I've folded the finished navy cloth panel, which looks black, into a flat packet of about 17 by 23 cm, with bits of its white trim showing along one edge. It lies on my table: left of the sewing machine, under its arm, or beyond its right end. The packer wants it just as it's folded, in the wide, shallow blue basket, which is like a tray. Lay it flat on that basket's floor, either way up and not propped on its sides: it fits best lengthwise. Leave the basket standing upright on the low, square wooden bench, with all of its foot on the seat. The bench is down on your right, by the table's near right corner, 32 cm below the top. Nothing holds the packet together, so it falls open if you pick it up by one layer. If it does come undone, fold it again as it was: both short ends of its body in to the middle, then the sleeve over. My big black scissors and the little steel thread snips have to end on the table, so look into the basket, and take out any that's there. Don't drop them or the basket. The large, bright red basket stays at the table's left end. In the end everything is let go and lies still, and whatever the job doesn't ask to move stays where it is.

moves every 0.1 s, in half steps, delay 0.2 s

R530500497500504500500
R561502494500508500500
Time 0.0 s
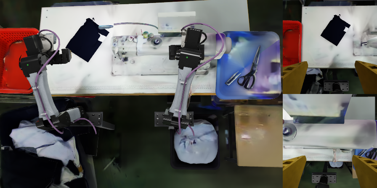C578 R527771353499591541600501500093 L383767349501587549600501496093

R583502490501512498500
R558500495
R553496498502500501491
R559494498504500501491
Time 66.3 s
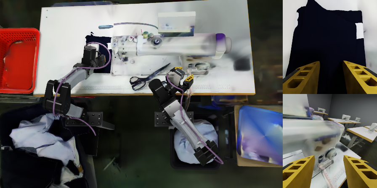C578 R529788336562519576578475443056 L413837365503583556600498498043

R479484506492492485500 L483546381474444504500
R497484503498502493500 L481546379475446507500
R499484504 L478546378475446507500
R499484502 L474546381474450509500
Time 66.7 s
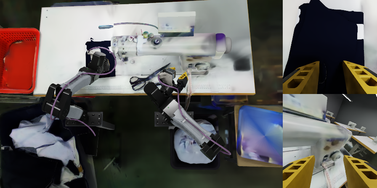C578 R524787337556517581580465452056 L419836357495583555598495517043

R499486504 L471546386474456509500
R499488502 L465544397474464511500
R499494502 L465542403472472510500
L465538410472478510500
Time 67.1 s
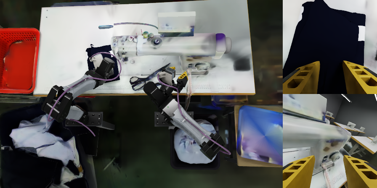C578 R523786338557517581580464452056 L423836350487583554594493532043

L469536413472484510500
L467536418472488510500
L469530425474490511500
L472526430474494509500
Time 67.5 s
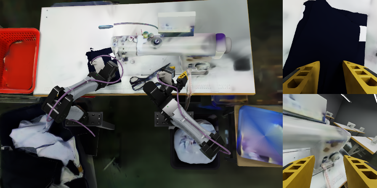C578 R523785338557516581580464451056 L424837346485584552593494537043

L475522433476496509500
L475520440479496508500
L474520448481494507500
L473520454481494507500
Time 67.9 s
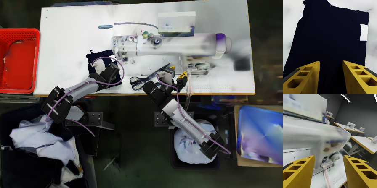C578 R523785338557516581580464451056 L424837343484585550593496537043

L472520456484494505500
L473520458484494505500
L473520458484494505500
L473520458484494505500
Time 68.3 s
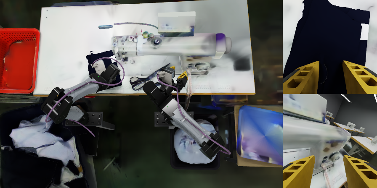C578 R523785338557516581580464451056 L424837342483586549593497537043

L473520458484494505500
L473520460484494505500
L476528455484486503500
L482538450484478499500
L484540438481468500500
L485542428477462501500
L490542419473460500500
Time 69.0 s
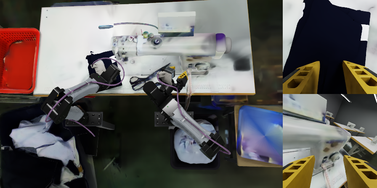C578 R523785338557516581580464451056 L425837342482585549591495542043

L491540413471458497500
L493540410470456497500
L493540410468456496500
L495540410468454494500
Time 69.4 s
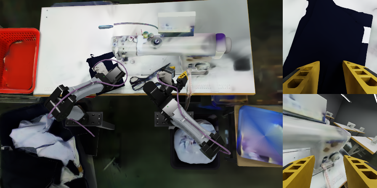C578 R523785338557516581580464451056 L429837338477586545584493554043

L497540409468454494500
L499540410466456494500
L501540410466456494500
L500536414468462494500
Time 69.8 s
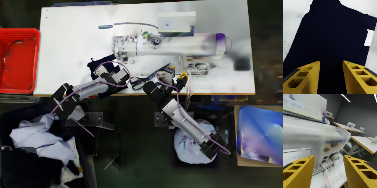C578 R523785338557516581580464451056 L432836334473588540574493566043

L501532416468468494500
L498526420470478497500
L494516425473484500500
L485498434475492507500
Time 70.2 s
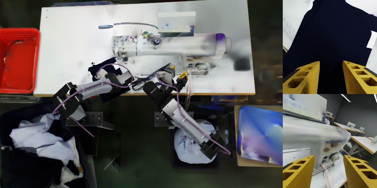C578 R523785338557516581580464451056 L435836330472590533567494574043

L476480444476496509500
L468452463484502505500
L462424482495506503500
L442388492503522503500
